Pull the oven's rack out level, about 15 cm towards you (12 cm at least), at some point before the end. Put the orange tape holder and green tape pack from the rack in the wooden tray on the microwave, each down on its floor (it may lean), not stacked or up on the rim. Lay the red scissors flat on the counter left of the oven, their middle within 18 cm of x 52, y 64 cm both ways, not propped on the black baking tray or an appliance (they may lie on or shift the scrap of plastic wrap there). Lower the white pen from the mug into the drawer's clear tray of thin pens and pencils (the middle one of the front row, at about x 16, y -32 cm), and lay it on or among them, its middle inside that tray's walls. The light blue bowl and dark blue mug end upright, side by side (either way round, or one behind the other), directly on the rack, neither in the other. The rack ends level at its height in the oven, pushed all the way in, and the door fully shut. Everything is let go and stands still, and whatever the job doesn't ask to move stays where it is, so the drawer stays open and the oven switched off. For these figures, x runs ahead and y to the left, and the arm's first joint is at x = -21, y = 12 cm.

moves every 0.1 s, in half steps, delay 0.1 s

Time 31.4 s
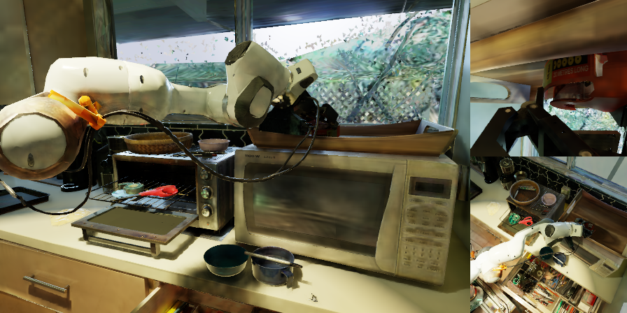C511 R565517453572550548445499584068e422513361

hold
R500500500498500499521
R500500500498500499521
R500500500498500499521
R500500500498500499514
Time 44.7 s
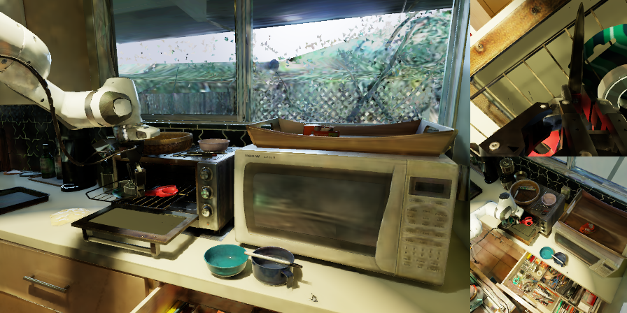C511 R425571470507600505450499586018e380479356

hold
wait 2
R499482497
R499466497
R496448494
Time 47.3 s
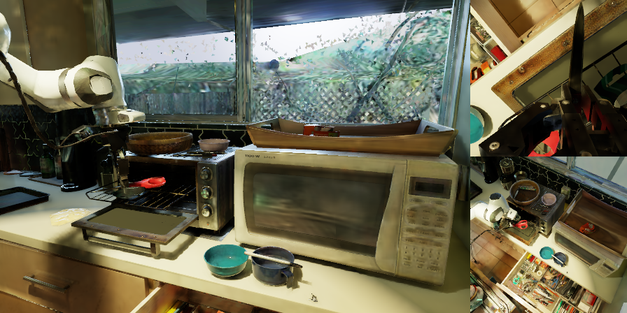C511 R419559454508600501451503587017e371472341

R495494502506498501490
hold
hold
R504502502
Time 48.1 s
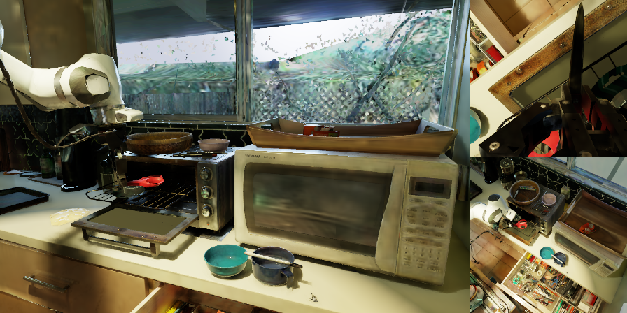C511 R418558453507600504451500587017e370471339

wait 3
R471500517500492500490
R444500530500484500490
R421500540500478500490
R435500534500484500490
R434500536500482500490
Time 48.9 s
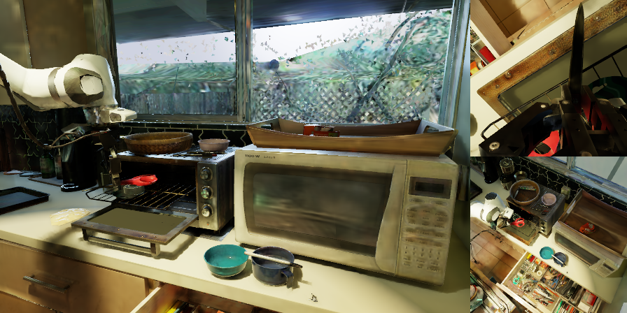C511 R411558456507600505445500583017e369471340

R435498539500480500490
R425498545500478500490
R441500540500484500490
R438500542500482500490
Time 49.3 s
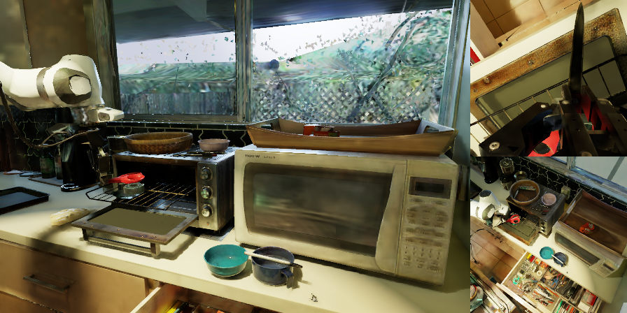C511 R400557460507600506437499577017e368471340

R434500545500480500490
R424500551498476499490
R441500544498482499490
R439500545498482499490
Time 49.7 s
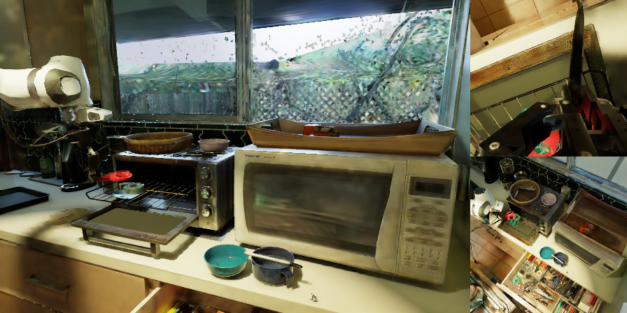C511 R390557465505600507429499571017e367472342

R439498545498480499490
R428498548496478498490
R446498540496482498490
R441500540496482495490
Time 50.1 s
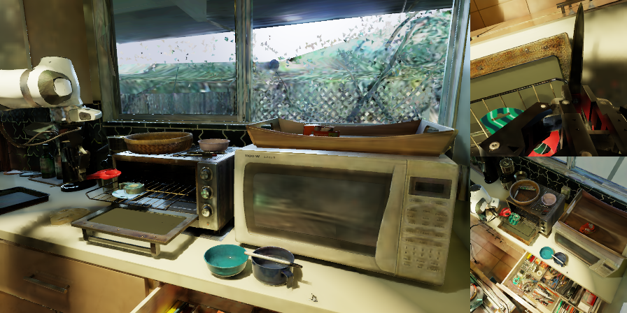C511 R379557470504600509423497563017e367473346

R441500541496480495490
R430500545496476495490
R448500536494482495490
R449510539494482495490
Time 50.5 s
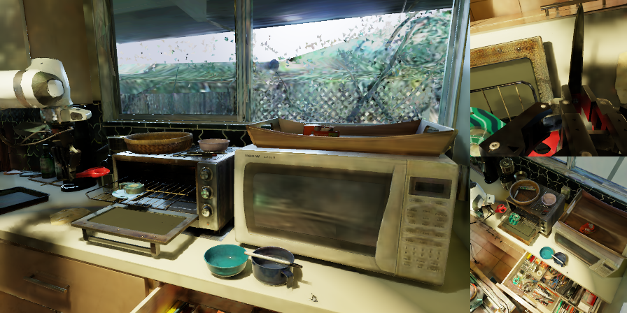C511 R368557476502599510417496555017e366474350

R448518541495480493490
R440526548495478493490
R455522540495484493490
R462538543495486493490
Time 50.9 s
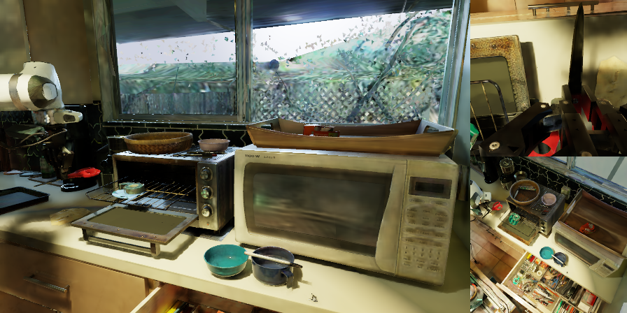C511 R359559481501600510412496547017e366476355

R471552548496486494490
R470566554496486494490
R478552547498488495490
R485562546498492495490
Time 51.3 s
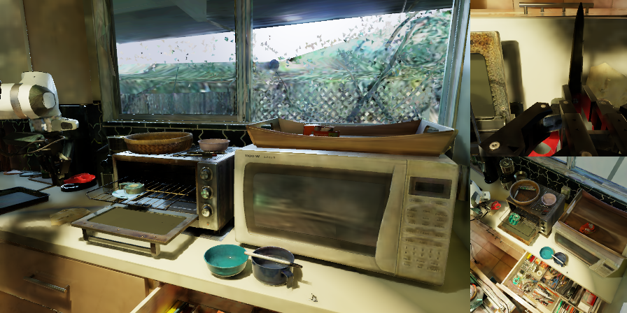C511 R353566485501600508409497541017e367480361

R493570548500494496490
R499580551501494494490
R500564543501494494490
R501570541501496494490
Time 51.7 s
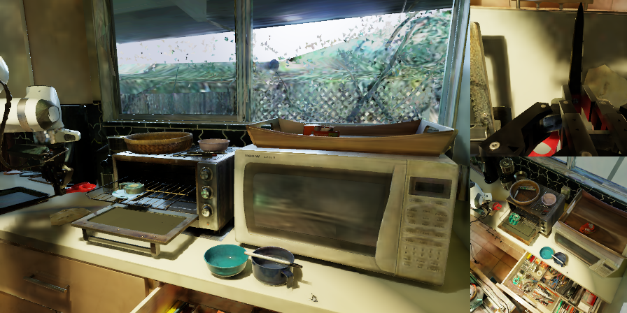C511 R352576489500600508408497539017e368484368

R503574542501496494490
R507584544501496494490
R508566538500496491490
R506566537500498491490
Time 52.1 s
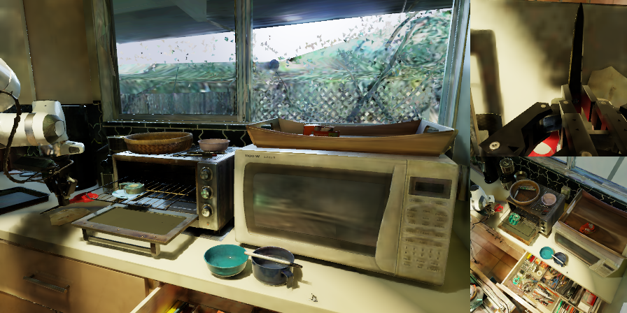C511 R352587493499600508407496537017e369488373

R505560534502498492490
R503558533502498492490
R505554530502498492490
R505542525500498491490
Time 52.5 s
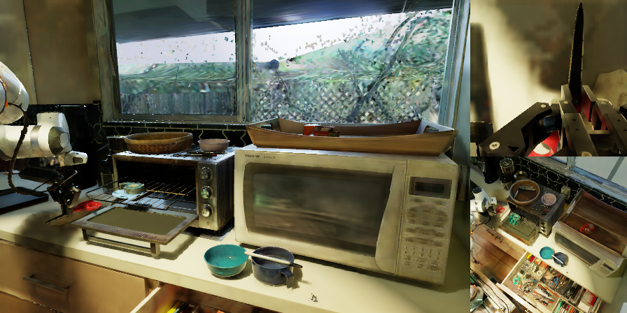C511 R352596496499600508407496536017e370492378

R505536521500500491490
R504530518502500492490
R504526518502500492490
R505526516502500492490
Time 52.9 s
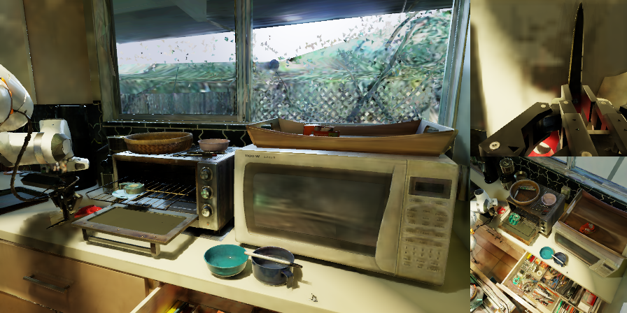C511 R352601497499600507407496536017e370495380

R504526513502500492490
R504526513500500491490
R505526512501500489490
R505520512501500489490
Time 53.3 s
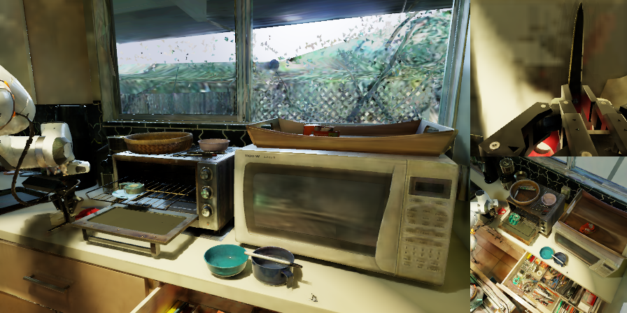C511 R352603497499600507407496536017e370496381

R503514513503500490490
R503510511502500492490
R503508511502500492490
R504508509500500491490
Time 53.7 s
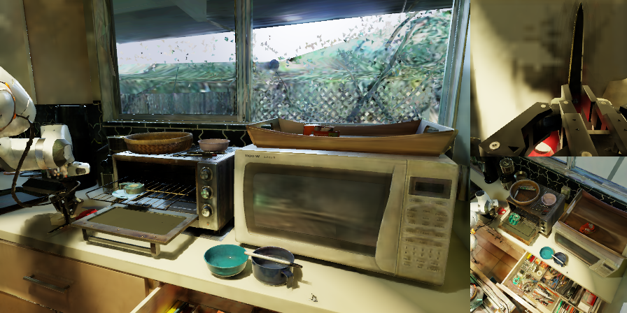C511 R352604498499600508407496536017e370497382

R504508509500500491490
R503508508501502494490
R501506507
R502504505
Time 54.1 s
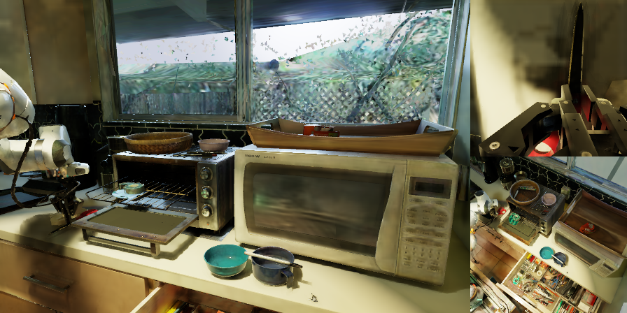C511 R352605498502600508406499535017e369497382

R503500504
hold
hold
hold
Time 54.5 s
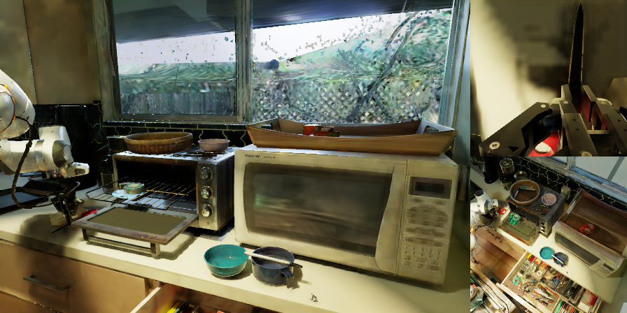C511 R352606499502600508407499536017e369498383

hold
hold
R499500497498500499523
R499500497498500499523
R499500497498500499523
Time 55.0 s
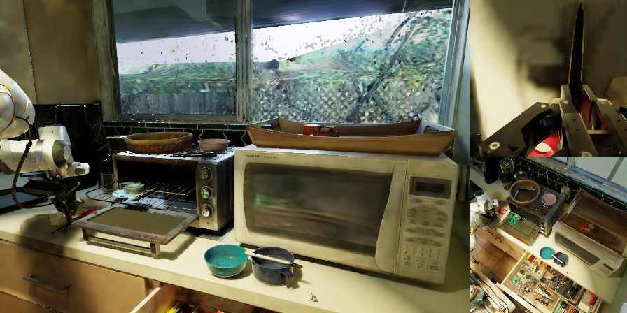C511 R353606499502600508407499536022e369498383

R500500496498500499514
R500500496
R500500496
R500500496
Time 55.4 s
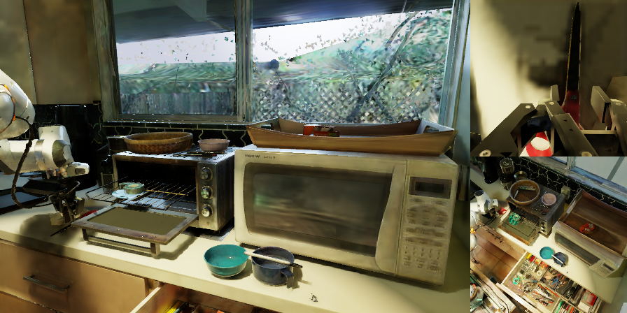C511 R352605499503600508407499536040e369498383

R500500496
hold
hold
hold
hold
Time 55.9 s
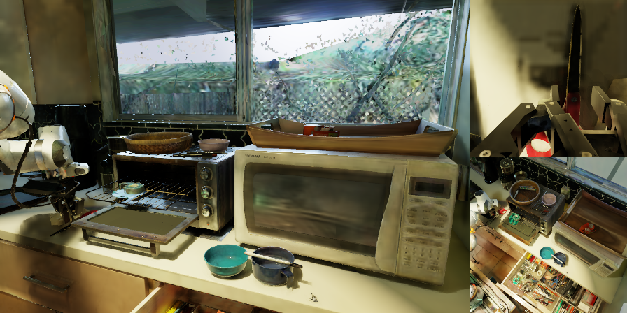C511 R352606499503600508407500536040e369498382

R503454499503498499500
R504410497
R505368489513492497500
R506344479518488496500
R507338465522484496500
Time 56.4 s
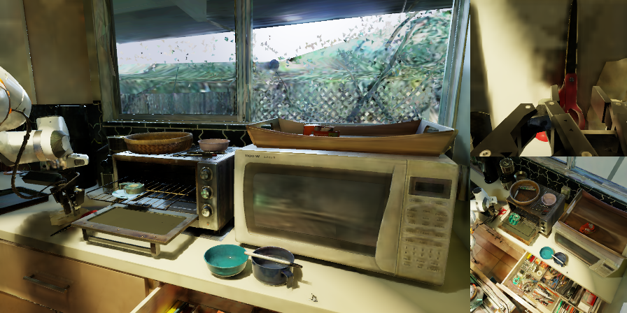C511 R353595501504599512407500536040e368494379

R512344450523480494500
R523354442523478494500
R535362441527474496500
R557382437528468498500
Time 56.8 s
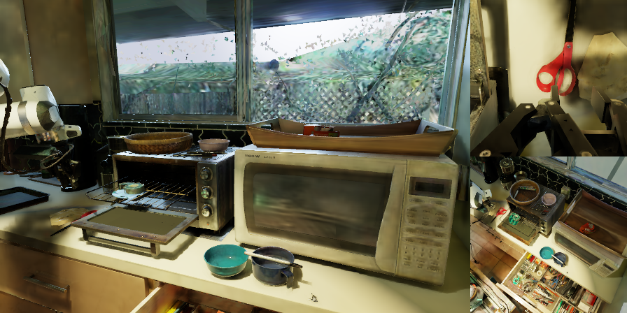C511 R355569499508597524404501529040e367483367

R579400433527464500500
R593436433522464500500
R595462437518464500500
R592482444516466499500
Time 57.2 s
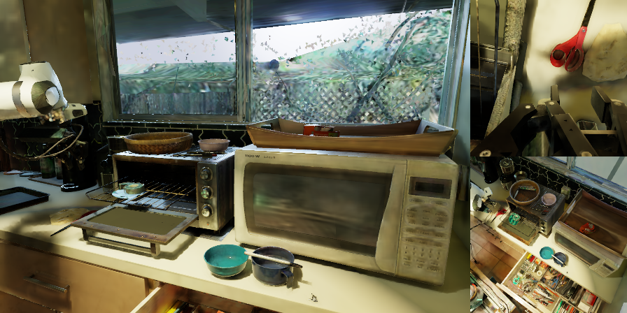C511 R367553493504594535401499515040e367475352

R561496459513476500500
R562502462513476500500
R566506464513474500500
R580506462513472500500
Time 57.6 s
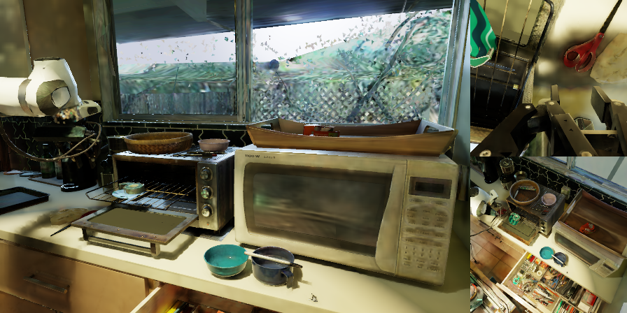C511 R378551488499592539400498502040e367473345

R567502469512480499500
R570502469512478499500
R573500468513476500500
R584502464513472500500
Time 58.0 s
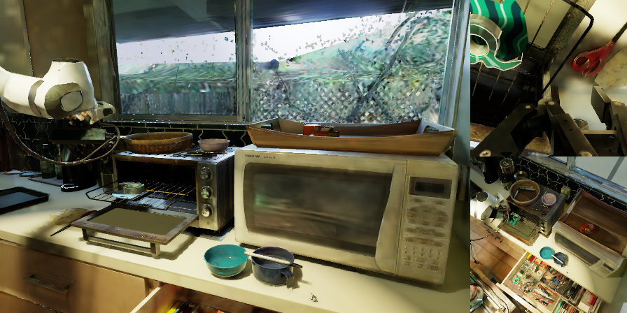C511 R388552484494591541400498491040e368472343

R567502469512480499500
R571502467510480498500
R570502464509476500500
R574502461509474500500
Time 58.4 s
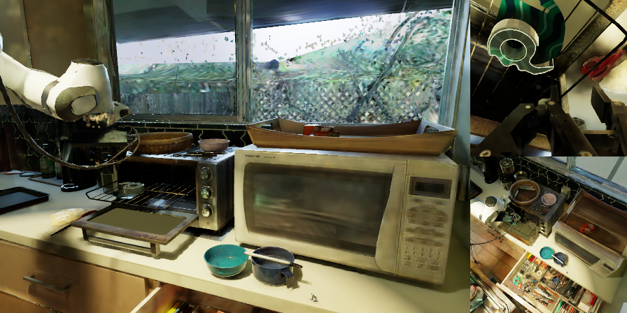C511 R400552481490590543402498481040e370472342

R562502467508480502500
R555500472508482502500
R545498478508482502500
R540496483508484502500
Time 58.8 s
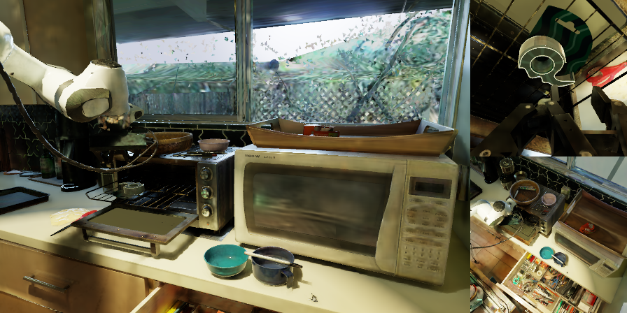C511 R409553477486589544404498472040e371472342

R540494487508486502500
R537496490508488502500
R530498493506488501500
R527500496506490501500
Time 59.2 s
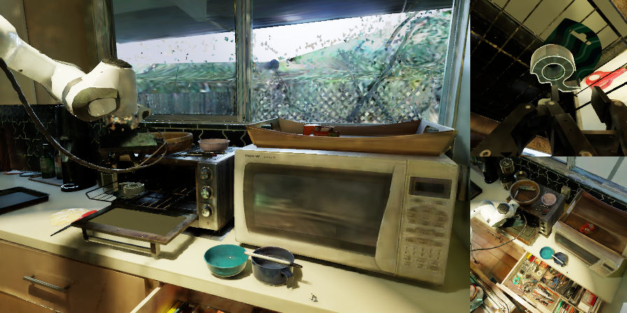C511 R414553474483588544406499466040e372472341

R526500498506490501500
R527500500508492502500
R530502499507492504500
R524502501507494504500
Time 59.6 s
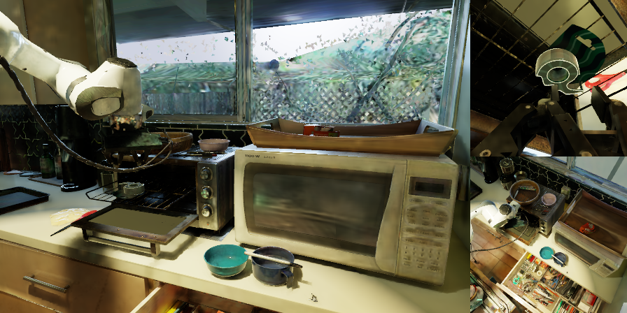C511 R417553473482588544407500463040e373472341

R519502503505494503500
R513500505505496503500
R511500505506496501500
R511500505506496501500
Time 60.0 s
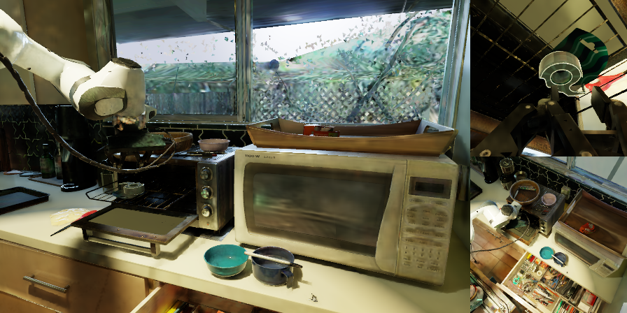C511 R418553473481588544407499462040e373472342

R511502505506496501500
R511502505
R507502504
R503500504
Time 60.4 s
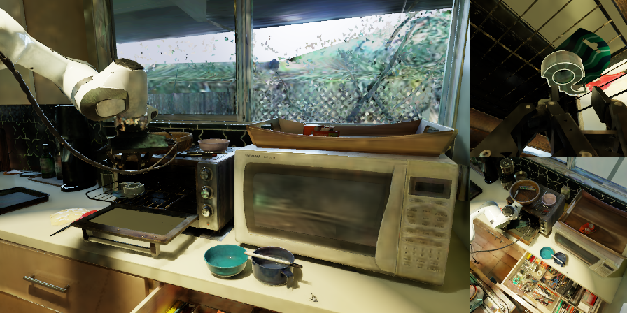C511 R419553473480587545408499461040e374472342

hold
R498498504
hold
hold
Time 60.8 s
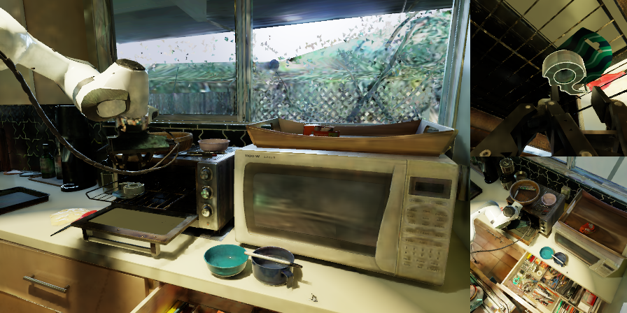C511 R419553473480587546408499460040e374472342

hold
hold
R500516509507502504540
R498532517517504506540
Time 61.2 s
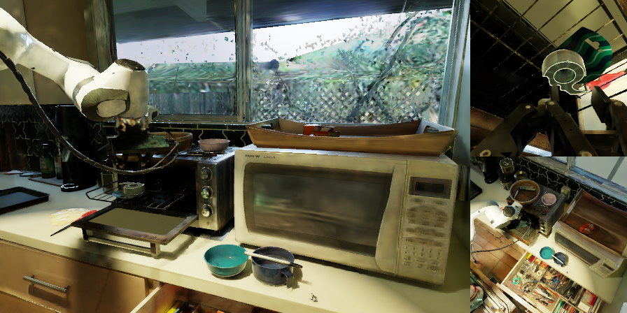C511 R419553473479586546408499460042e374472342

R498550521520504508539
R498564517520504508529
R494564515515502506520
R493554514511502501510
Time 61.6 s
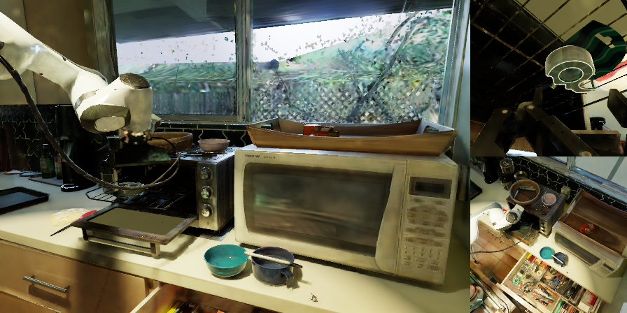C511 R419558478475580555408498462077e376473344

R492542512
R492526507
R491520504
R492518503
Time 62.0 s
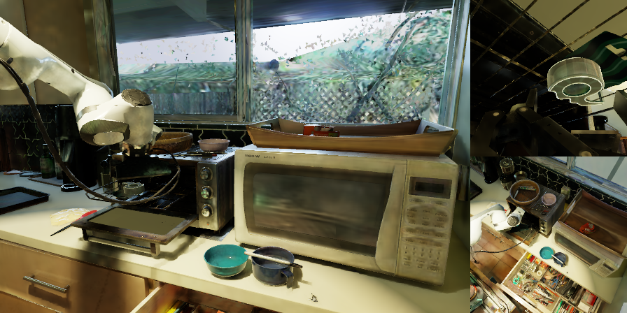C511 R418564480475578558407498462082e377475347

R494520504
R494522504
R493524505
R492524507
